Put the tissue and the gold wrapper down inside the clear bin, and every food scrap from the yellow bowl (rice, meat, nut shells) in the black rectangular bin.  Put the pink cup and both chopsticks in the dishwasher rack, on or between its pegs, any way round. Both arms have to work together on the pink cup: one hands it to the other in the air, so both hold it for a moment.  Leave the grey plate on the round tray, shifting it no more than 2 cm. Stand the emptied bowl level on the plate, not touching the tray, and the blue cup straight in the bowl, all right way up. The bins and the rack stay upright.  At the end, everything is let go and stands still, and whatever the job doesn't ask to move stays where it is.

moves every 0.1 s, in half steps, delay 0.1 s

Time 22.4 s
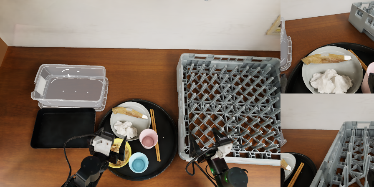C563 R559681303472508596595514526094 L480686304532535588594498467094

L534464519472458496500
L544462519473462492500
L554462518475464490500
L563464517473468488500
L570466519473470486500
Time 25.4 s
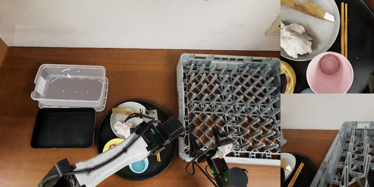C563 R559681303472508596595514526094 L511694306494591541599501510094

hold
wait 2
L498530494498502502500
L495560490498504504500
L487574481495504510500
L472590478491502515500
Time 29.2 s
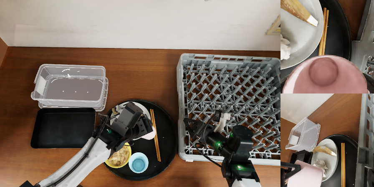C563 R550683314439535571558580511094 L506694313545581537581445522075

R476464524473484542500 L525448510489500437490
R476466522471486542500 L523446508489500437490
R474466522471484542500 L523452508487500439490
R474466522471484544500 L523462508483500439490
R473468520469484544500 L521460508483500439490
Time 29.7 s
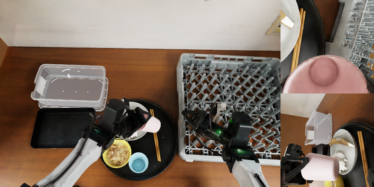C563 R545681318425532558536593496094 L508690318569561538555421527075

R473472516465482543500 L519462509481502439490
R475474516465484541500 L517460509482502443490
R477474516471484538500 L515460507482504449490
R483478511476488532500 L512464503483504457490
R487480509478490526500 L510468503483504463490
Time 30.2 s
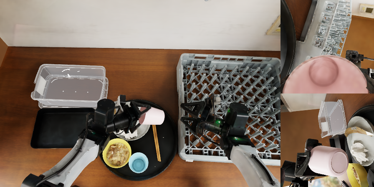C563 R541680322414523546514597478094 L510684323585535540525408530075

R489480509482490521500 L510472503486504469490
R491478511485492519500 L508472503488504473490
R491480511489492515500 L508476501490506479490
R491480509491492515500 L506478504490506481490
R491478509493492513500 L506478506492504481490
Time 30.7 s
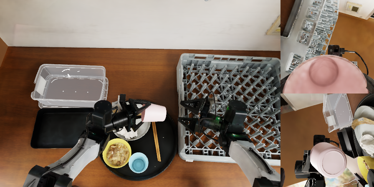C563 R540680323411518541504595468094 L511680324589523539510406533075

R492480507493494513500 L504478504495504484490
R492480507495494510500 L502482502493504486490
R494484504496494506500 L502484502495504490490
R494490504496494504500 L502486502497504492490
R494488504 L502486502500504494490
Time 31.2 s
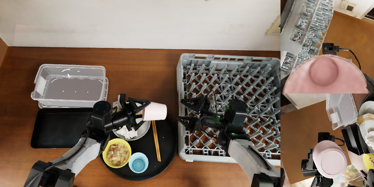C563 R540678323409514539500594465094 L512679325590518539503407535075

R494488506 L502486502500504494490
R496490504 L502486502500504494490
R496494502 L502486502500504496490
R496498500 L502488502
L502488502
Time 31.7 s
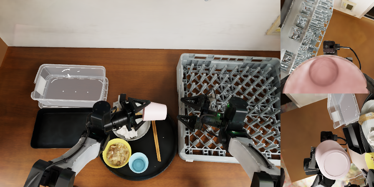C563 R539677324408513538499594465094 L512679325591517538502407537075

L502488504
L500488506
L500488506
L500490506
L500494504
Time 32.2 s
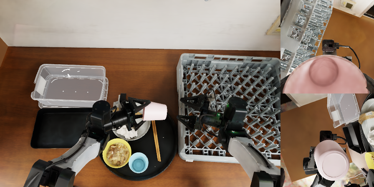C563 R539677324408513537499594465094 L512678325592516537502407537075

L500496502
hold
hold
hold
R473512494498502504490
R447522488497502508490
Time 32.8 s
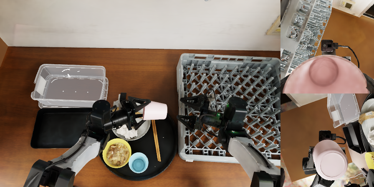C563 R538676324408512537499594467092 L512677325592516537502407536075

R451536484487504509495
R453546490475508510500
R448536498483512511500
R450530500487512509500
R462534501481514508500
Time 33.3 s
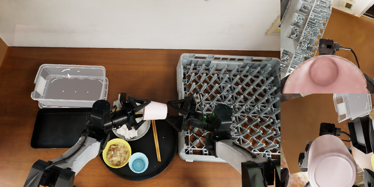C563 R525677322406505533495596472085 L512677325592516537502407536075

R487518511488514505500
R499502516496512504500
R507502514496510502500
R505502510498508500500
R505500508500508500500
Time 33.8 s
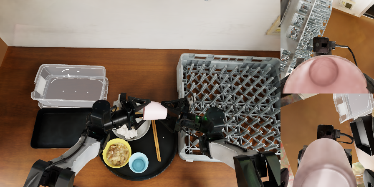C563 R521678323407504536491594468085 L512677325592516537502407536075

R505500508500506500500
R504500506500506500466
R504500506500506500466
R504500504500506500483
R504502504500504500490
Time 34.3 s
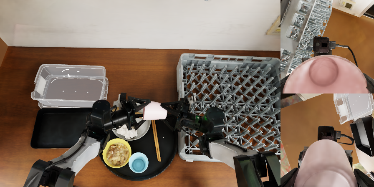C563 R521678323407504537491594468062 L512677325592516537502407536075

R504502504500504500490
R504502504500504500490
R504502504
R504502504
R504502502
R504502502
R502502502 L500500500500500500519
R502502502 L500500500500500500519
L500500500500500500513
R497500492
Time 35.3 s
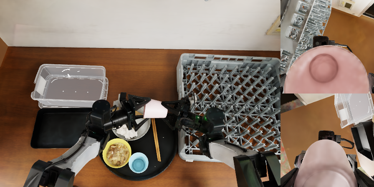C563 R522679325409504541490594469062 L512677325592516537502406535093

R497500488500494500490
R497500490500494500490
R527502486 L476494500
R555504482500498500490 L450484500502500500500
R555504482 L452482496
